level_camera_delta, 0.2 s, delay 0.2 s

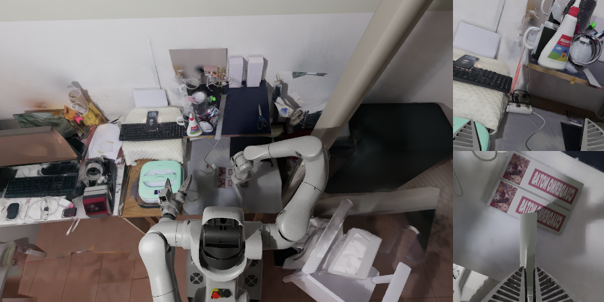R 76 1369 561, 0 100 8, 92 -3 40, 8. L -245 1235 536, 6 34 94, 95 -31 5, 119. Camera 1597, 0 87 49, 100 0 0

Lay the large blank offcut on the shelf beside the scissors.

R498492501500497500495 L500500500500500500501
